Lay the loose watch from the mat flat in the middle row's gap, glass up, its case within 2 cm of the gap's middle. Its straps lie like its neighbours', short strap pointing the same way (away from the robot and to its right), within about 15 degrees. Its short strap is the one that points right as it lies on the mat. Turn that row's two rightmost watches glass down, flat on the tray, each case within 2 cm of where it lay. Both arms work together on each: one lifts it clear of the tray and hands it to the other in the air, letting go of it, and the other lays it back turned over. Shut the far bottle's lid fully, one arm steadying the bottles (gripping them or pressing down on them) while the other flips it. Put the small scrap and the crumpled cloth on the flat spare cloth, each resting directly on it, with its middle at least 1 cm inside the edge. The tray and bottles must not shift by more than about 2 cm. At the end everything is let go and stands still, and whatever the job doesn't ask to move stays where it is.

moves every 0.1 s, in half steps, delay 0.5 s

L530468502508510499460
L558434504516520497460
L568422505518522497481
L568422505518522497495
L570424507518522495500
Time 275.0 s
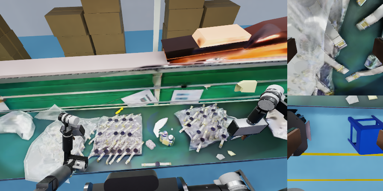C548 R620687333504600498600496508074e678631281 L366765373501600498600499504074e367758327

L570424505518522495500
L568422505520522497500
L568422505520522497500
L568422505518522497500
L568422505518522495500e536446527
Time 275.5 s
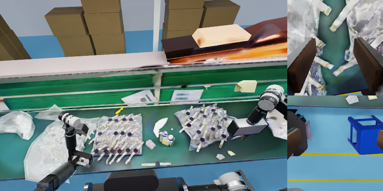C548 R620687333504600498600496508074e678631281 L381748374504599511599498487036e377751334

L540456503510512497500e515470515
L508490501
hold
hold
R495502508500498498500e493494508
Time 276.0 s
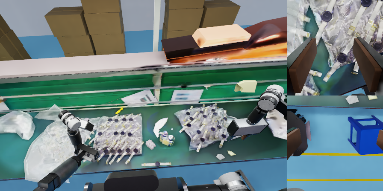C548 R620687333504600498600496508074e678631281 L400727375511596527594499466035e389739341

R480508531503492492500e476476528
R457520561505482486500e450454556
R432538585507472480500e423442587
R406560599508460478500e395442617
R376586605504448478500e371454641
R344614597501438480500e346478661
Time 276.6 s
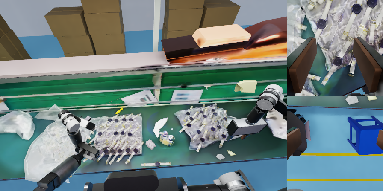C548 R619688335506600499599494510074e676629284 L403724375513595529593499463035e391736343

R314644573497426486500e329510668
R289668533492418493500e320544663
R275684483486416503500e315574649
R272684433481418511500e318598625
R283668390479424514500e330610598
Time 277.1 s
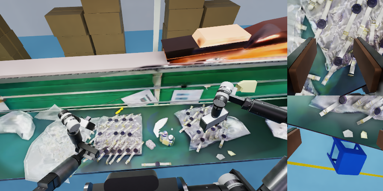C548 R593704360521597511587476544074e650618312 L403724375513595529593499463035e391736343

R308640362479432518500e349612569
R342606356480444521500e379598541
R387572377483458517500e412576524
R437538423489476509500e449546510
R478512470496492504500e482516503
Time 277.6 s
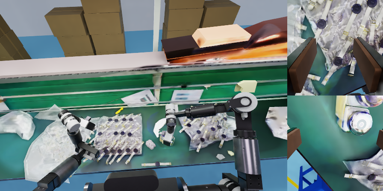C548 R535749359507599514532484593074e604633349 L403724375513595529593499463035e391736343

R496502494
hold
hold
hold
R500500500500500500462
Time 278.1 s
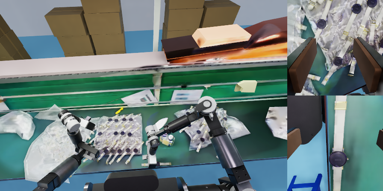C548 R503770331490600500495499600074e578653359 L403724375513595529593499463035e391736343

R500500500500500500462
R500500500500500500483
R500500500500500500495
hold
hold
hold
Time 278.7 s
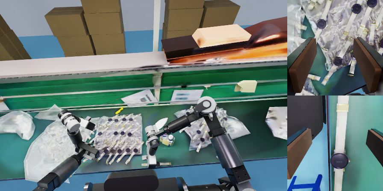C548 R503770330490599500495500600047e578653359 L403724375513595529593499463035e391736343

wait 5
R498534504500502496500e484522505
R497596510499506490500e453564513
R497606508499508490500e449570510
R498554500e476536504
R500512498
hold
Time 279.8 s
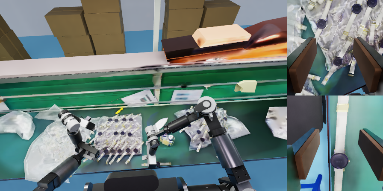C548 R503771330490600500495500600038e577654359 L403724375513595529593499463035e391736343

hold
hold
R500500502500500500495
R500500502500500500495
R500502502500500500489e511522509
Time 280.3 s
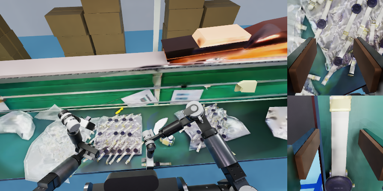C548 R502786332495600500499500600038e570664361 L403724375513595529593499463035e391736343

R500504502500500500489e515528511
R498504498498500502494
R498502500
R500502500
R500504500
Re509526509
R500502500e511532509
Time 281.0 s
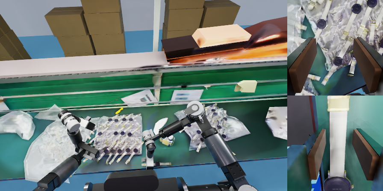C548 R502787332495600500499500600026e572668362 L403724375513595529593499463035e391736343

R498504498
R500504500
hold
R500504502e508522505
R500504500e508526507
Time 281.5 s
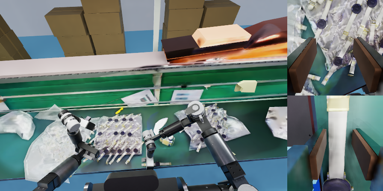C548 R502787332495600500499500600025e573671363 L403724375513595529593499463035e391736343

R500504498
hold
R500502500
R500504500e506520504
R500500500
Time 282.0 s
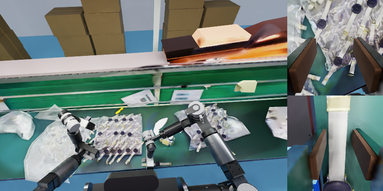C548 R502788332495600499499500600025e574674364 L403724375513595529593499463035e391736343

R500500500
R502500500
R502496500
R500496500
hold
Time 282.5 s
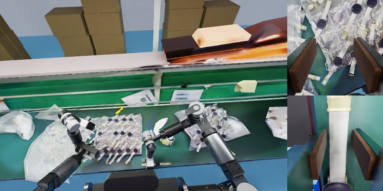C548 R502789332495600499499501600024e575677365 L403724375513595529593499463035e391736343

hold
hold
R500500502
R500502502
R500504500
hold
Re504512502
Re504512502
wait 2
R500500500500500500495
R500500500500500500495
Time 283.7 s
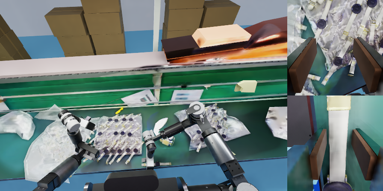C548 R503789332495600499499501600024e576678365 L403724375513595529593499463035e391736343

R500500500500500500489
R500500500500500500489
R500500500500500500491
R500500500500500500495
R500500500500500500495
R500500500500500500495
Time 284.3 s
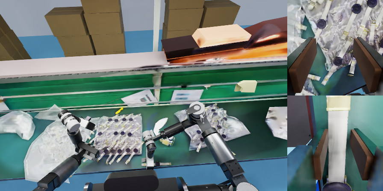C548 R503789332495600499499501600019e576679365 L403724375513595529593499463035e391736343

R500500500500500500505
hold
hold
R510460501501500514500
R518420501502500530500
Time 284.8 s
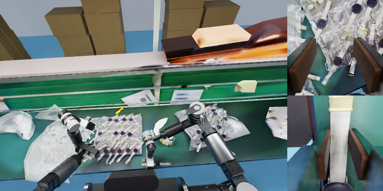C548 R502789332495600499499501600017e578679366 L403724375513595529593499463035e391736343

R518422505501502536500
R512438505501502536500
R508446505502500534500
R508448503500500534500
R506450504500502534500
R503450508500502534500e596496481
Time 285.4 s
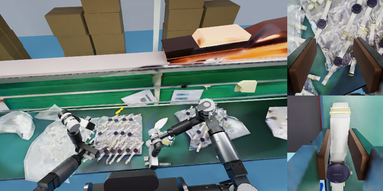C548 R505778332480598499498500600017e590674366 L403724375513595529593499463035e391736343

R501452514498496534500e596500477
R503452520496490532500
R498454526494488532500
R494454532494488530500
R494456534492486529500e572576475
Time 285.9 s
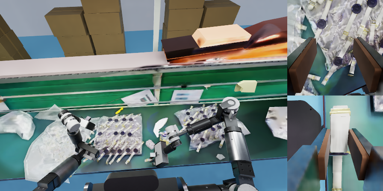C548 R506763332448586500499500600017e618672365 L403724375513595529593499463035e391736343

R492456533492486531500
R491456535492488531500
R492454533492486529500
R492454533492486529500
R490454533492486531500
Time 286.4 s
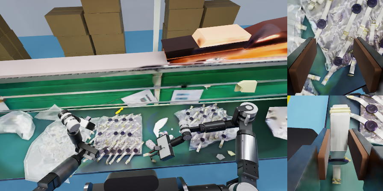C548 R504750338426566488486502599017e641682358 L403724375513595529593499463035e391736343

R490456533492484531500
R490456533492484531500
R495474520495492518500
R498494506
hold
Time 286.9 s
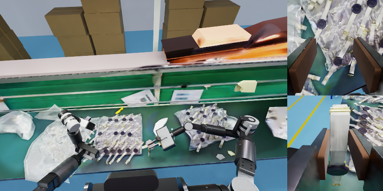C548 R502737346413541473471502596017e650708352 L403724375513595529593499463035e391736343

hold
hold
hold
L522494506504506500500e504496502
L577478518510522501500e516486505
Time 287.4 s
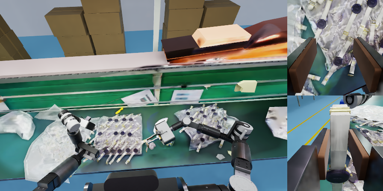C548 R501730351410525464463500593017e646722351 L403724375513595529593499463035e391736343

L647462521516538499500e531472510
L706456503518552495500e543460513
L741464466514562495500e551454512
L748480422508562497500e555450510
L729500388502558498500e554452506
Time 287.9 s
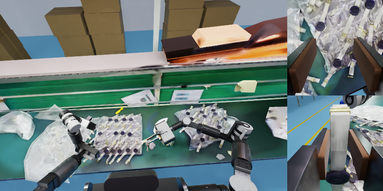C548 R501730351410525464463500593017e646722351 L407723377514594531591500459035e392734344

L686516375496550500500e548458502
L631524387494538502500e538466501
L573518429494522502500e522480500
L524508474498506502500e510492499
L502502496
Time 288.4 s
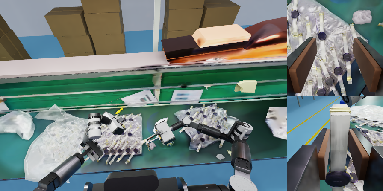C548 R501730352410525464463500593017e646722351 L467715367535589529559503419035e404724346

hold
hold
hold
hold
hold
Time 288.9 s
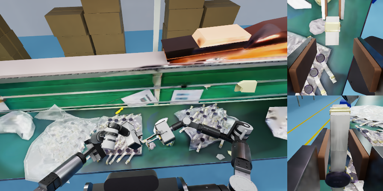C548 R501730352410525464463500593017e646722351 L491719347540590517538500408035e411717346

hold
hold
L512520507e496514498
L531562518e491538491
L531574518e489544489
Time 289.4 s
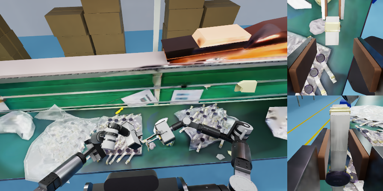C548 R501730352410525464463500593017e646722351 L491719347540590517538500408035e411718346

L511540509e492524493
L500508502
hold
hold
hold
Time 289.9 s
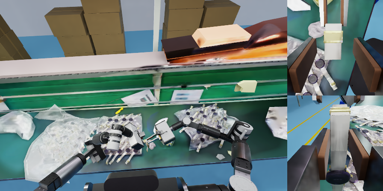C548 R501730352410525464463500593017e646722351 L495726350541590517538500408035e410721346

hold
hold
L500500500500500500495
L500500500500500500495
L500500500500500500489
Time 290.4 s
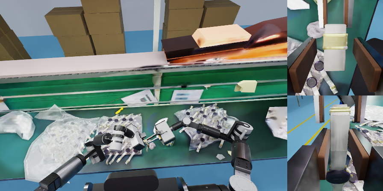C548 R501730352410525464463500593017e646722351 L496729350540590517539500408035e410724345

L500500500500500500489
L500500500500500500489
L500500500500500500489
L500500500500500500490
L500500500500500500491
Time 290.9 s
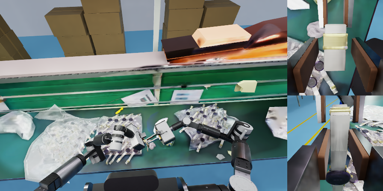C548 R501730352410525464463500593017e646722351 L496729350540590517538500408029e410724345

L500500500500500500492
L500500500500500500495
L500500500500500500505
hold
hold
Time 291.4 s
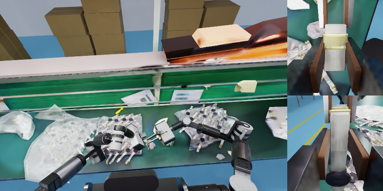C548 R501730351410525464463500593017e646722351 L496729350540590517538500408017e410724345

hold
hold
hold
hold
R500500500500500500520
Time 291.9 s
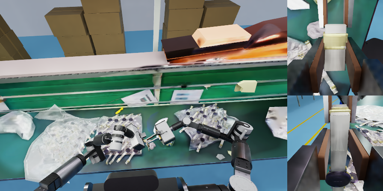C548 R501730351410525464463500593017e646722351 L496729350540590517538500408017e410724345

R500500500500500500520
R500500500500500500508
hold
hold
hold
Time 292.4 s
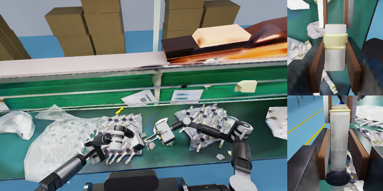C548 R501730351410525464463500593023e646722351 L496729350540590517538500408017e410724345

hold
hold
R514480505
R529458510
R541438517
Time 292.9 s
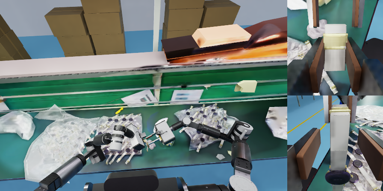C548 R501730352410525464463500593036e647721351 L496729350540590517538500408017e410724345

R549426522
R529456514
R506490504
hold
hold
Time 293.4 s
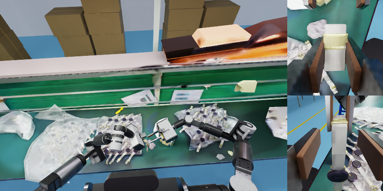C548 R505724353410524463462501593036e649718350 L496729350540590517538500408017e410724345

hold
hold
L494500522500498500500e496500502
L472498580502488504500e483494507
L437496646501476510500e471484514
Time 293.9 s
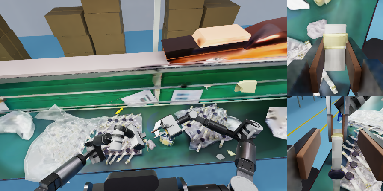C548 R510716355410524464463500593036e653713350 L496729350540590517538500408017e410724345

L398496689499468514500e461476517
L361500700495464516500e453472519
L332506686489466515500e451470518
L322512655485470513500e453472515
L335518612483476511500e457474513
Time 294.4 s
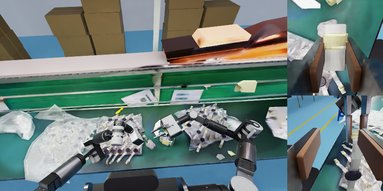C548 R510716355410524464463500593036e653713350 L491729363537591520544502410017e407722346

L370518571485484507500e467480510
L421510538492490503500e480488505
L471504514e492496501
L496500502
hold
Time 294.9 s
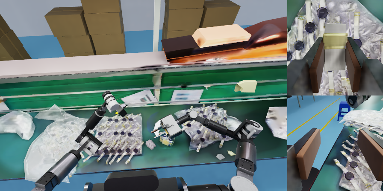C548 R510716355410524464463500593036e653713350 L451731410518596520568502427017e396716350

hold
hold
hold
hold
hold
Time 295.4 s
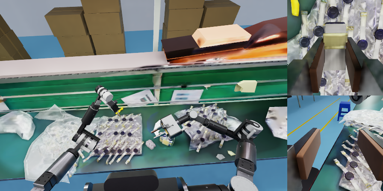C548 R510716355410525464463500593036e653713350 L437733417514598515572500431017e392713351

hold
hold
hold
hold
hold
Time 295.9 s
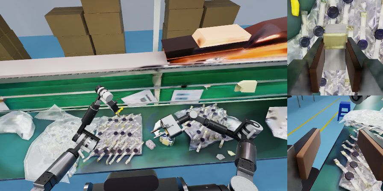C548 R510716355410525464463500593036e653713350 L437733417514598515572500431017e392713351

R497500508494502496500 L498512498
R497502514486506493500 L496524498
R497500510492504497500 L496518498
R497502512490504495500 L494514494e478508500
R497502518484506493500 L491520491e470514500
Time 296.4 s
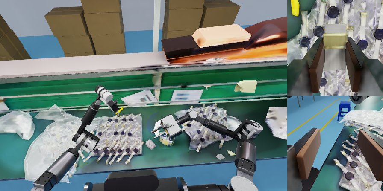C548 R510716355410525464463500593036e653713350 L437733417514598515572500431017e391713351

R495502520483506491500 L483518487
R495502520481506491500 L481512483
R497500512488504495500 L489506489
R497500514488504495500 L489504489
R495502520481506491500 L485506483
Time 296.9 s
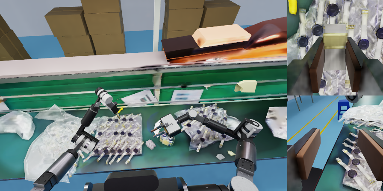C548 R509717358410525465467512594036e652712351 L436737416514598515572500431017e389717351

R497502512488504493500 L491506489e478504500
R497500514488506495500 L489506489e476502500
R494502522479508490500 L481506483
R497502514486504493500 L489504489
R497500514486506495500 L491506489498500500500
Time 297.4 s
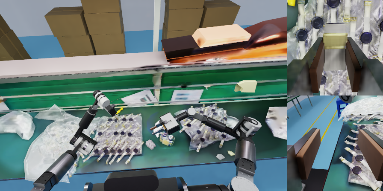C548 R508717363410527465473529592036e650709352 L432739412514598515572501431017e385721350

R494502522479508490500e490502505 L485508483
R497502514486504493500 L489506489
R497500516486506495500 L489508491
R494502524477510490500 L485510485
R497502514484506493500 L491508489
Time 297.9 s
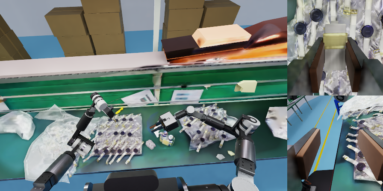C548 R507718367410528466480543588036e648707354 L428741409514598515572500431017e380724349

R497502514484506493500 L491510489
R494502524475510490500 L487514485e478512494
R497500516484506495500e490508503 L491510491e482506497
R497502514484506493500e490510503 L489510491
R494504524475510488500 L487516487
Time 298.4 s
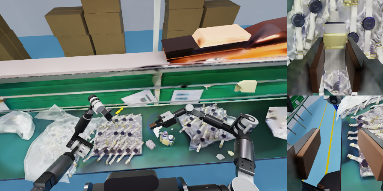C548 R506719372410529467490559580036e646706355 L425743406514598515572500431017e377728348

R494504528471510488500 L487520485498500502500
R494504526471512490500 L487520485
R497502514482508495500 L493512491
R497502514482506493500 L493514491
R494502524473510488500e483506507 L489518489
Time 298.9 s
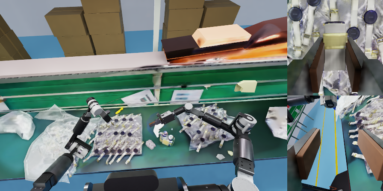C548 R505719376410530468501574568036e644705356 L422746403514598515572500431017e374731346

R497500516482506493500e488514503 L492514493
R497504514482506495500 L493514491
R494506522471512490500 L489518487
R497502514482508493500 L492512493
R497502514482506493500 L492512493
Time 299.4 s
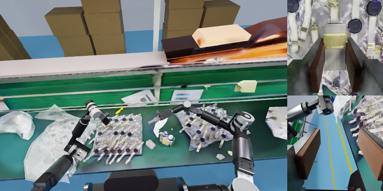C548 R503720382410531469514587548036e641703358 L419750400513598514572500430017e372735344

R496504522471510490500e483506507 L489518487498500502500
R497502514482508493500e490514503 L493514491
R497504514482508493500 L493514491
R495504520471510490500 L489518487
R497502514482506495500 L493512491
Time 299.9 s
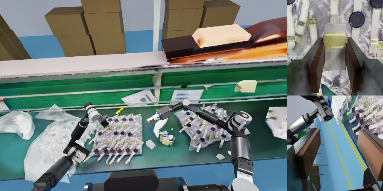C548 R503721386410532470523593528036e638703360 L417754397513598514572500430017e369739342

R497502512482508495500 L492512493
R497504520471512490500 L489518489
R497504514482506493500e488510503 L491512491
R497504512482506493500e488514503 L491512491
R497506518471512490500 L489518487
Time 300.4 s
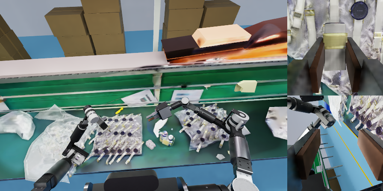C548 R502722391410532470532595505036e634703361 L415757395513598513572500430017e367743339

R497502512482508495500 L493514491
R497502510482506495500 L493512491498498502500
R497506516471510490500 L489516487
R497504512480506493500 L493512491
R497504510482506493500e488514503 L491512491
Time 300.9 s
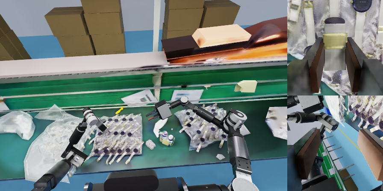C548 R501723395410533470539590482036e632704362 L412761392513598513572500431017e365746337

R497506516471512490500e486514503 L487518487
R497504510482508495500 L493512491
R497504508482506495500 L493512491
R497506514473510490500 L487516487
R497504510484506495500 L491512491
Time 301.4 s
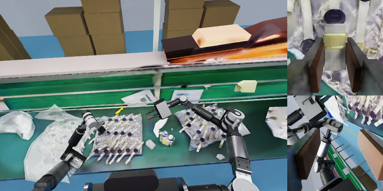C548 R500724398411533470543581461036e629702363 L410764390512599512572500431017e363749335

R497504508482506495500e490512501 L493512491498502502500
R497506512473510490500e484512503 L489516487
R497504508484506495500 L493512491
R497504508484506495500 L491512491
R497506512473510492500 L487516487
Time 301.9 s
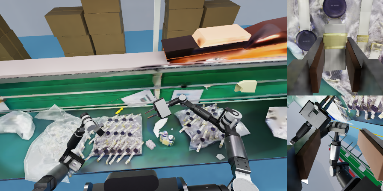C548 R500726401411534470545568441036e626703364 L407768387512599512573500431017e360752331

R497504508484506495500 L493512491
R498504506484506495500 L493512491
R497506508477508492500 L489516487
R498504506484504495500 L491512491
R498502506486504495500e490512501 L493512491
